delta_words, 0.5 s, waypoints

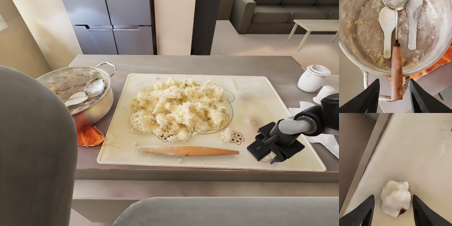R 306 469 272, -1 100 -1, -46 0 89, 47. L -461 265 375, 25 86 45, 87 0 -49, 38. Base. Camera 484, 0 72 70, 100 0 0

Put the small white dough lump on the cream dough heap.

R away 1 tipaway 0 close 6 L right 1 up 1 away 1 tipaway 0 open 1 B500500500
